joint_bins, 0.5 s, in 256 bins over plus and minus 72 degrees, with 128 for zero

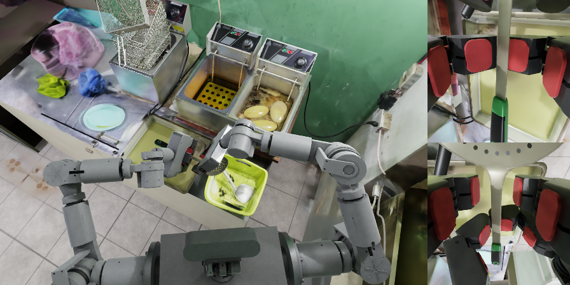R joints 34 106 -18 -61 -49 -62 10, 445 60 178, 15 37 -92, -86 51 7, 60. L joints -25 79 5 -102 -89 74 25, 500 104 164, 40 -19 -90, -76 47 -44, 1. Camera -14 12 1239, 47 -2 -88, -7 -100 -2

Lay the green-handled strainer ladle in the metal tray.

125 128 129 126 124 130 130 0 128 127 128 128 128 127 128 0
